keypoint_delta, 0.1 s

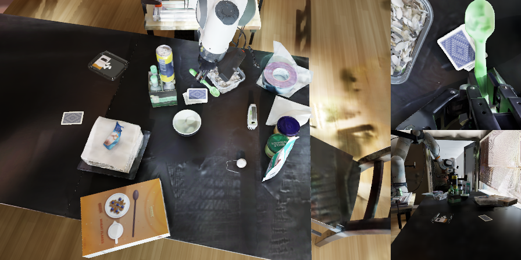R 22 787 633, -19 97 12, -51 1 -86, 17. Camera 950, 0 89 46, 100 0 0

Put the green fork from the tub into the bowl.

R489506443473495495490494524
